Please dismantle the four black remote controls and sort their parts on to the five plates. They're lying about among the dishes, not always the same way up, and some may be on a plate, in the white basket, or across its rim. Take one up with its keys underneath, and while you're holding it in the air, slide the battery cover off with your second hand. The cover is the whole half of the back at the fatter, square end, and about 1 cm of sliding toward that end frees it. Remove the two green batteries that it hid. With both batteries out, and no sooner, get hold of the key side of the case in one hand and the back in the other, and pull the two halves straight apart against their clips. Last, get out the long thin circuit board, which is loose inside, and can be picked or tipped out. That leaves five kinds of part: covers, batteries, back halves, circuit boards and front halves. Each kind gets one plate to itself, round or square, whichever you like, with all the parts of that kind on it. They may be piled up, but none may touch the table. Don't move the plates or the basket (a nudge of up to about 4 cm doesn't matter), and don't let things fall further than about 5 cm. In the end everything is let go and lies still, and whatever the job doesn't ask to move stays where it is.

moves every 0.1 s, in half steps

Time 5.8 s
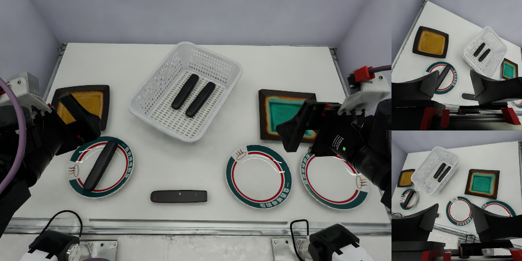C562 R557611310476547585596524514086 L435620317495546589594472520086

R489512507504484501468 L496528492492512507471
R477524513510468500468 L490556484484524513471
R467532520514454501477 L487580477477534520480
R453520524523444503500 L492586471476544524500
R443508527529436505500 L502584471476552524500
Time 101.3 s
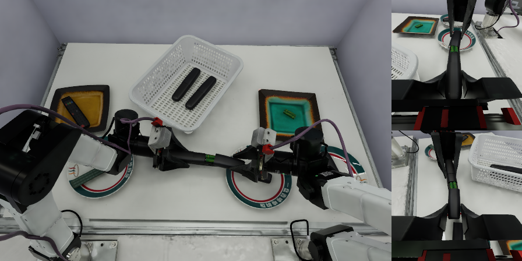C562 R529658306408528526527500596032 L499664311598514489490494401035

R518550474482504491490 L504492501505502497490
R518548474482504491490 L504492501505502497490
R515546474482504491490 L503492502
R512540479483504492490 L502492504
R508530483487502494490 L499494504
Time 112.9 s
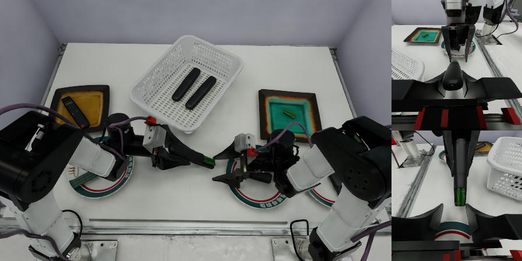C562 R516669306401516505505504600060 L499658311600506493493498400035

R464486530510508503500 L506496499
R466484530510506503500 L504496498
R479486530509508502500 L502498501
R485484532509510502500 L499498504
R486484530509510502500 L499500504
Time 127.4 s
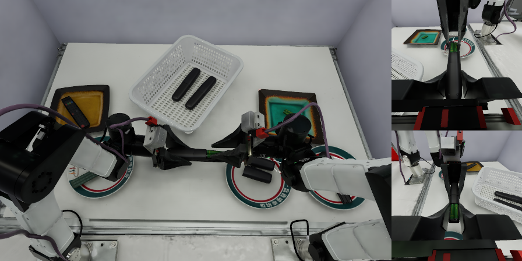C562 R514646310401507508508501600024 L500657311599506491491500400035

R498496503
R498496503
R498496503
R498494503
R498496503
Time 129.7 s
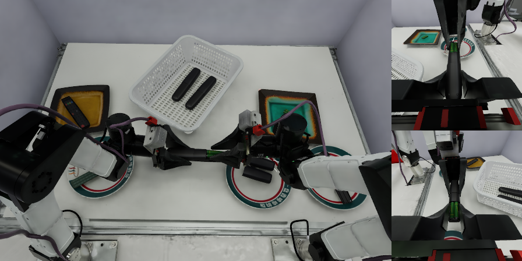C562 R514649310401509508509508599024 L500657311599506491491500400035

R500512500
R500506500
hold
hold
hold
R500502500503500500486
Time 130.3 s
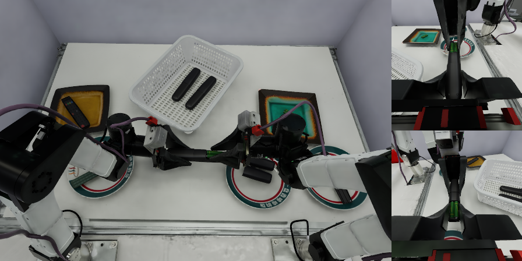C562 R514650310401510508508508599023 L500658310599506491491499400035

R500502500501500498486
R500502500500500500488
R500502500500500500491
R500502500500500500491
R500502500500500500491
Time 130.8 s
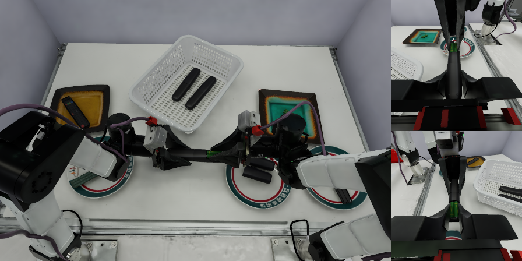C562 R514650310401509508508508599020 L500658310599506491491499400035

hold
hold
hold
hold
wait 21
R499498494515500497490
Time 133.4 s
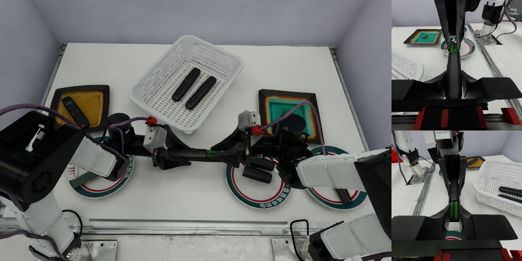C562 R514650310401509508508507599020 L500657311599506492492500400035

R497496490531498496490
R497492490545498495490
R499490489554498496490
R499488489559498496490
R499484489559498496490 L500504497
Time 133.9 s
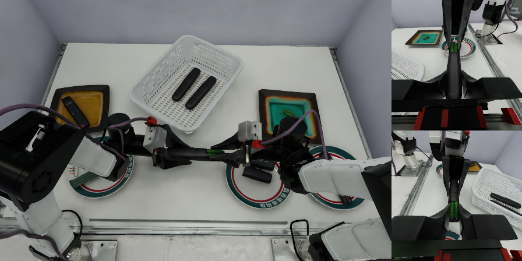C562 R514649310401509509507483598019 L500657311600506492492502400035

R499476492545498497490 L500504497
R499468494530500498490 L500504497
R504458501518502499490 L500504497
R508448506512504501490 L500506497494500501490
R531452525506510502490 L497508498493500502490
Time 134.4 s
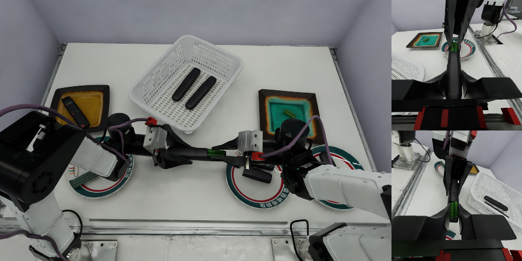C562 R514647309401512510507473596018 L501656311599504491490504401035

R552454541503514505490 L496512499492498504490
R572456557501520506490 L494514498492498504490
R566462555503520505490 L487520494488498506490
R577472563500528503490 L476526489485500506490
R592480577499536502490 L467534487481500508490
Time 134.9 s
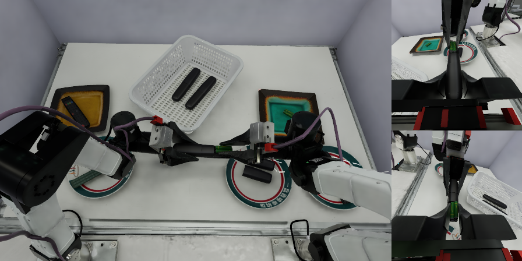C562 R523644313402511514511477597018 L503654312600503491491508401035

R611484592496544499490 L464534487481498508490
R563478555502524501490 L484526485486500504490
R547478544503514502490 L498520480489502504490
R551482545503514502490 L501512488493500502490
R567488558500518503490 L504508495
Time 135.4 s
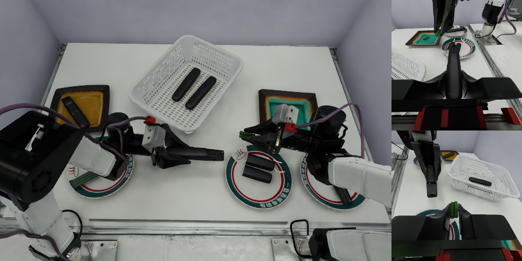C562 R538647324407515534532486594019 L499657311599505491491501400035

R554482548503512502490 L502506497
R549484544506510502490 L503504500
R551488542506508502490 L500502503
R565494554503514502490 L501500506
R551488545506510502490 L501498506
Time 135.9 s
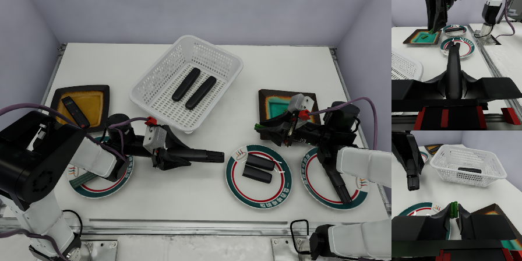C562 R551652333413518545545493589019 L500657310599505491491499400035

R549490544507508501490 L501498506
R549492544507508501490
R565500554506512499490
R551496545507510501490
R549498544507510501490
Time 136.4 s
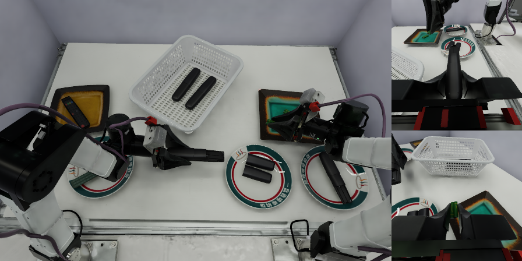C562 R561657339418521553554499584019 L500657311600506492492499400035

R551500545506510499490
R565506559507514498490
R554496551510512497490
R547504544510510497490
R537508540511508496490
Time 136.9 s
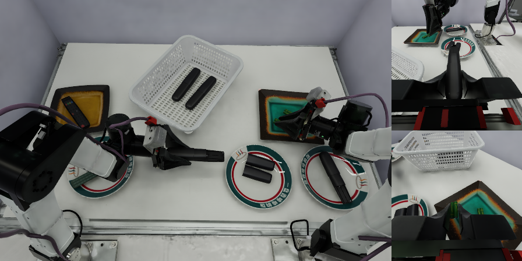C562 R569664344422523558560505580019 L500657311600506492492499400035

R541510545512508494490
R541504545515510494490
R533488542518508494490
R524484537519504492490
R518484532521502493490
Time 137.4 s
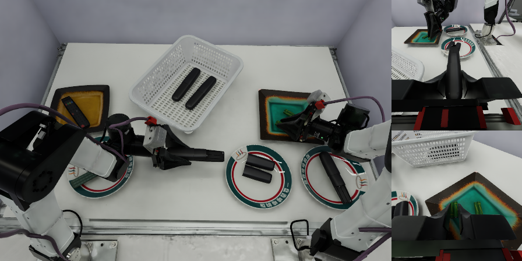C562 R573671346424525560563508577019 L500657311600505492492500400035

R516486531521502493490
R516488528519502495490
R515488527518502494490
R513486526518502494490
R514490524517502495490
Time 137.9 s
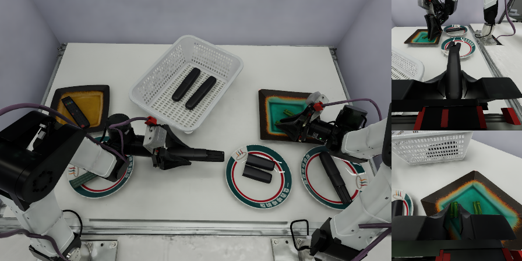C562 R574673348424524560563505577019 L500657311600505492492500400035

R513490523515502494490
R512488520512502494490
R514488518509504495490
R514488518508504496490
R514488518508504496490
R512488517508504496490
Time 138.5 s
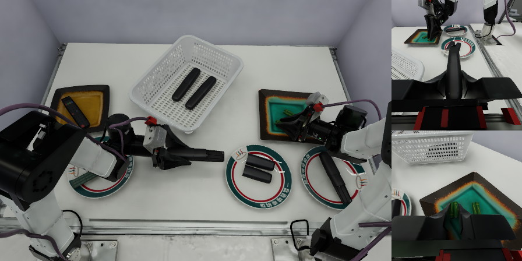C562 R574673348424522561563503578019 L500657311600505492492500400035

R512490517508504496490
R512490514508504496490
R509490512507502498490
R502490507
R498490503
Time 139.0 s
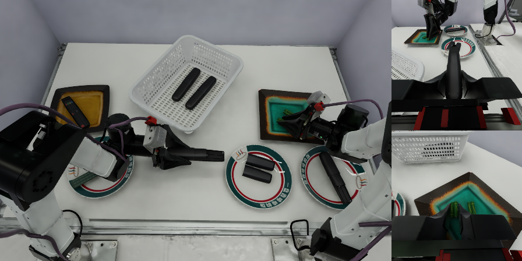C562 R576673350426522563565499576019 L500657311600505492492500400035

R496492502
R496494499
R496494499
R496496499
R496496499
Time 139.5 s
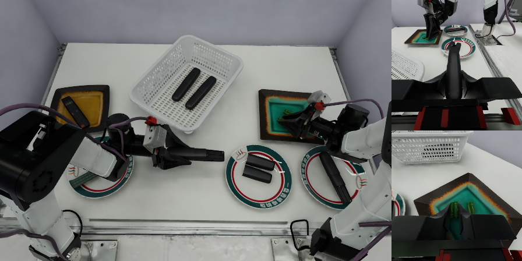C562 R576672351426522563565499576019 L500657311600505492492500400035

R496496499
R495496496
R495498496
R495498496
R497498498
R497498498
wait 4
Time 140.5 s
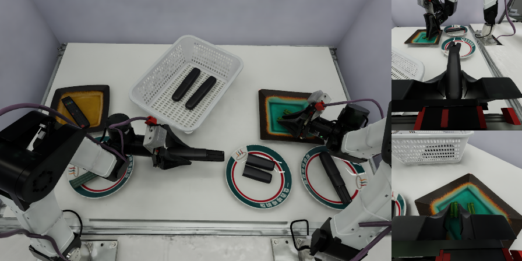C562 R575672350425521563564499577019 L500657311600505492492500400035

R500500500500500500519
R500500500500500500519
R500500500500500500516
hold
hold
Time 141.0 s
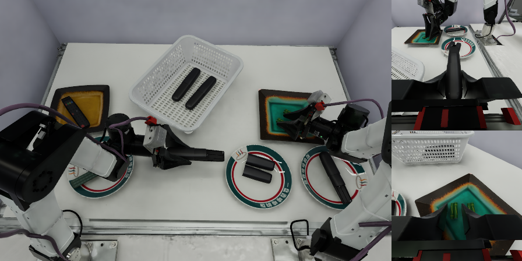C562 R575672350425521563564499577036 L500657311600505492492500400035

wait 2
R497470498
R492440497500498500500
R462420477502490501500
R433412460500482503500
R411436445498476506500
R404470432490476510500
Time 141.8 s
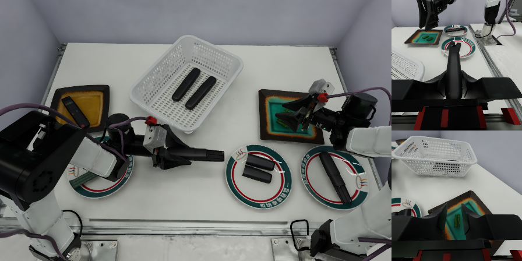C562 R567655348420517558557491582036 L500657311600505492492500400035

R412490428484478510500
R442502447485486509500
R444492451489486507500
R440488450492484507500
R425484441494482508500
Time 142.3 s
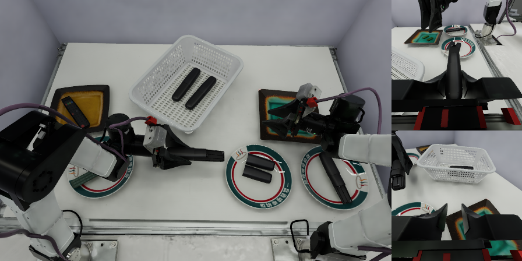C562 R554652340413516547547497588036 L500657311600505492492500400035

R439486452495484506500
R442484454498486506500
R442484457499486504500
R428484446499482504500
R444488458498486503500
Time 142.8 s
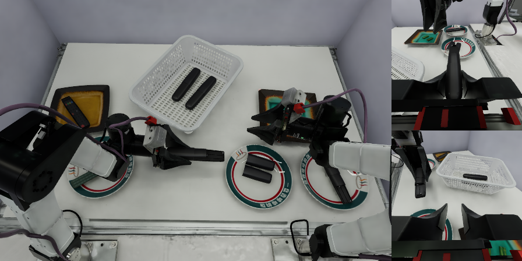C562 R541648332407512535535497594036 L500657311600505492492500400035

R447488461498488503500
R445492459498490503500
R432492451498486503500
R446494462498490503500
R451494469500494503500
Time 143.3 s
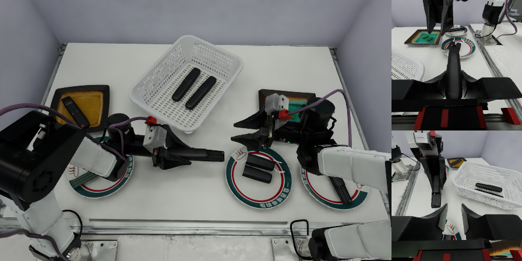C562 R529644323403509521521496598036 L500657311600505492492500400035

R448496469499494502500
R434494461500490503500
R450496470499494502500
R454496474500496503500
R459500478499500502500
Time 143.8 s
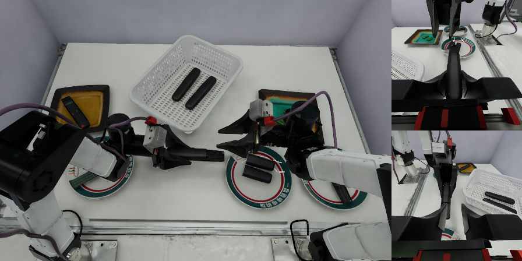C562 R518642317401506511511495599036 L500657311600505492492500400035

R453502476499498502500
R454506474497496500500
R467510484497500500500
R481522495493504499500
R488532503490508497500
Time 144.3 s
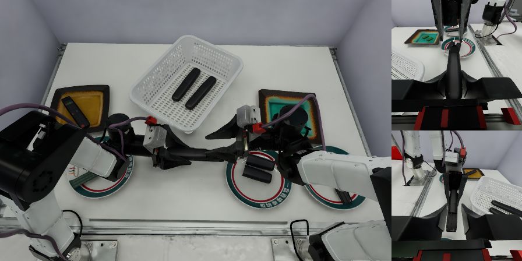C562 R510640311400504503503494600036 L500657311600505492492500400035

R493538505488508496500
R493538505488508493500
R495536503489508494500
R495538503489508494500
R495540503488508493500
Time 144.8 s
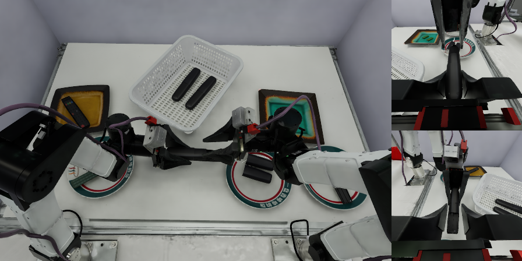C562 R508643311400506502502497600036 L500657311600505492492500400035

R496534505489508494500
R499526504491508495500
R501522506492508497500
R501522506494508495500
R501522506495508496500
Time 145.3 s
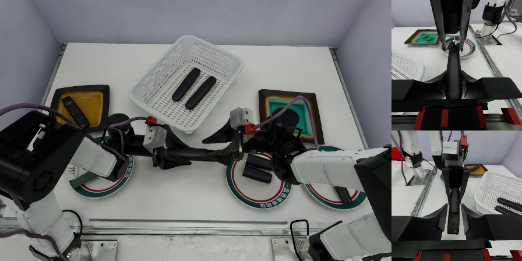C562 R508645311400506502502499600036 L500657311600505492492500400035

R501522506495508496500
R501520506495508496500
R503516502495506496500
R503508500
hold
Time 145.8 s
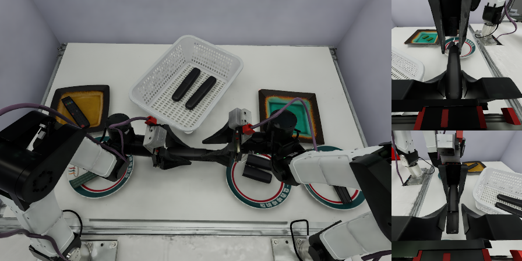C562 R508647312401508506506501600036 L500657311600505492492500400035

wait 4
R501508496496498499500
R501514496
R501516496494498498500
R501520496494498498500
R501518496494498498500
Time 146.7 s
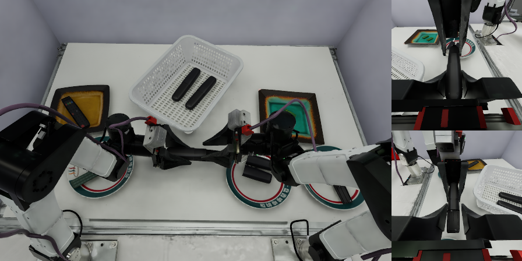C562 R508649311401509506507503600036 L500657311600505492492500400035

R501518496494498498500
R500518497494498498500
R500520497492498497500
R500518497494498498500
R500514497
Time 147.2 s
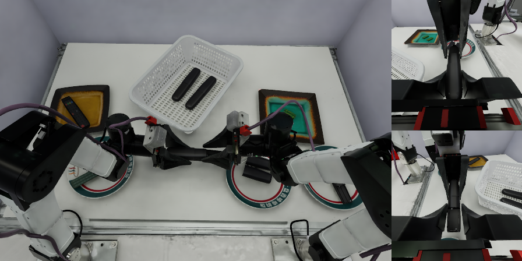C562 R508652311401511506507507600036 L500657311600505492492500400035

R500508497
R500504497
R498504499
R498504499498498499484
R498502499500498500484
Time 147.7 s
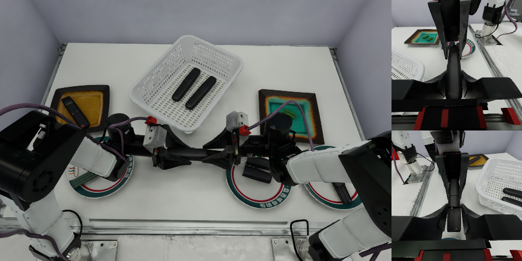C562 R508653311401512506507507600035 L500657311600505492492500400035

R500500500500498500486
R500500500500498500487
R500500500500498500487
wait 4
R500500500500500500514
R498500499500498500507
R500500500500498500505
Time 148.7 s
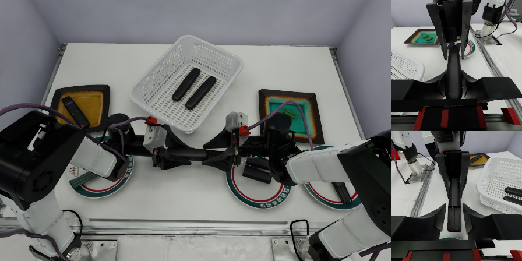C562 R508654310401512504506509599043 L500657311600505492492500400035

R499496502
R498492506
R498492506
R499492504
R498490506
R499488504
R499488504
R500490503
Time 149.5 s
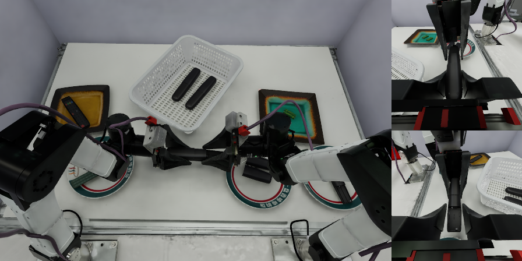C562 R508653310401512504505509599041 L500657311600505492492500400035

R500492503503502502479
R500490503503502502479
R500490503503502502485
R500490503503502502486
R500490503503502502486
R500492503
R500492503
R499492502
R499492502
R499492502
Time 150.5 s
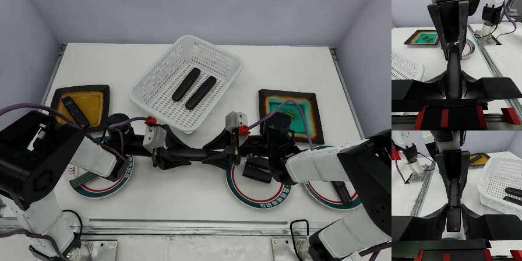C562 R508653311401512504505509599035 L500657311599505491491500400035

R500494500
R500494500
R500496500
L500504497
L500504497
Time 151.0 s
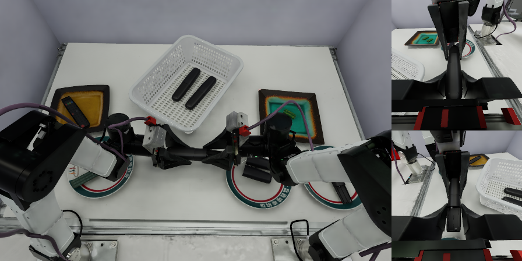C562 R508653311401511505506508599035 L500657311599505491491501400035

L500504497
L500504497
L500504497
L500504497
L500504497
L500504497
L500504497
L498506499
L498506499
L500506497
L498506499
L498506499
L498506499
L498504499
L500504497
L500504497
R500500500503500500514 L498504499
R500500500503500500506 L498504499
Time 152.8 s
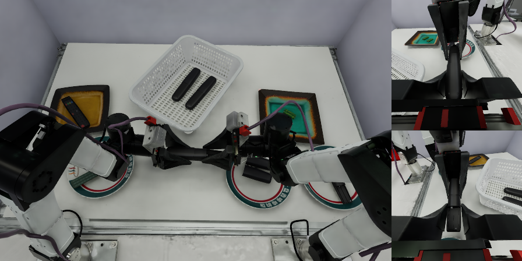C562 R508652311401511506506507600040 L500657311600506492492499400035

R500498500503500500505 L498504499
R501508498 L501494498505504497490
R502522497489498494500 L504486498509508495490
R504526495489498494500 L504484498509508495490
R504526495489498494500 L504486498509508495490
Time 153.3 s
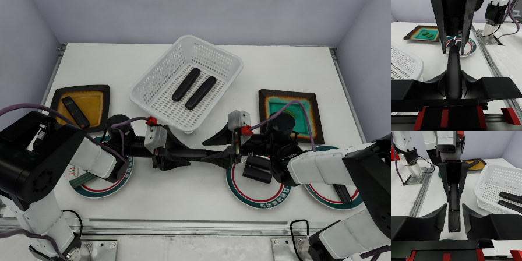C562 R508650311401509506506504600041 L499659311600507494495496400035

R502520497491498495500 L504486498509508495490
R501516498492500497500 L503488500508506496490
R501508498 L503492502505504497490
L502494504
R499498502502500501479 L502496507
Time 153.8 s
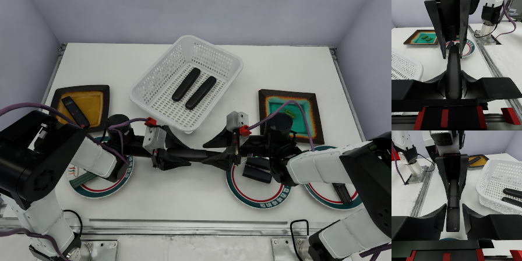C562 R508652311401511506506508600038 L500657310599505491491501400035

R499498502502500501479 L501498506
R499498502502500501485
R500498503502500501490
R500498503502500501490
R500498503502500501490
hold
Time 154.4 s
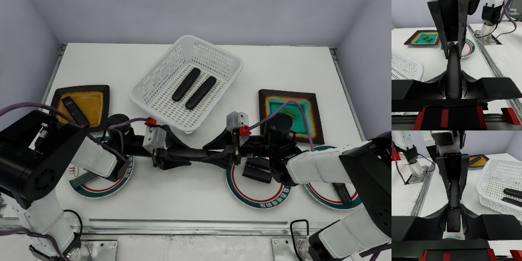C562 R508652311401511505506508600032 L500657311599505491491501400035

hold
hold
hold
R498482503504500501490
R496468505507500501490
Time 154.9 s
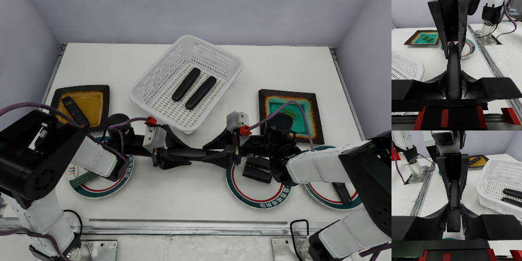C562 R508652311401511505506507600032 L500657311599505491491501400035

R499456507508500499490
R503444510510502500490
R504438511514500501490 L500504497
R505436509515500504490 L498508496
R504432508518498506490 L497514495493496505490
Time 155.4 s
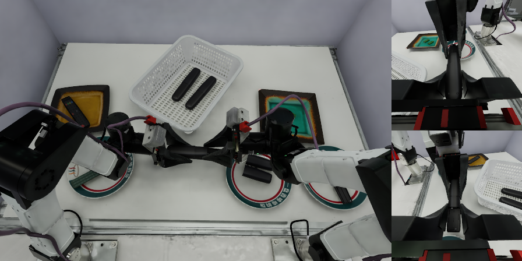C562 R509649311401514506508508599032 L500655311599503490490504401035

R504426508521496506490 L495516493493496505490
R503428510521496509490 L494516495492496507490
R501432508521496509490 L492520494491496505490
R501440508521496509490 L492520494491498505490
R502456507518498506490 L493510492
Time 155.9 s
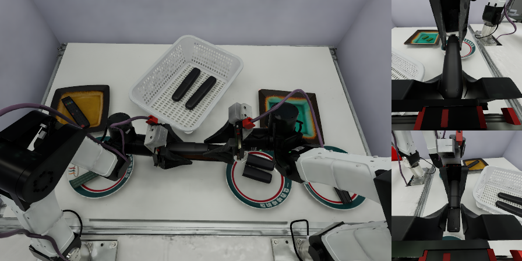C562 R509644311401512505506504600032 L500657311599506492492499400035

R502468507513500506490 L498502496
R502474507512502504490 L500498497
R502476507510502503490 L500494500
R502482507508502503490 L500494500
R501490506 L500494500
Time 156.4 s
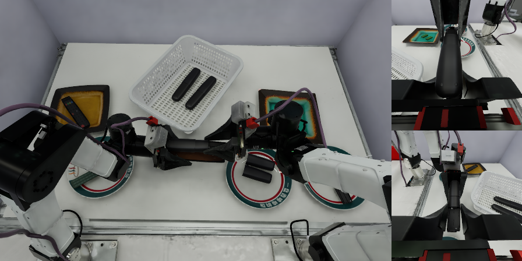C562 R509640312401510505505499600032 L500658311599506492492499400035

R501500506 L500494500
R501502506 L501496498
R501502506 L501496498
R499502504
R500504503
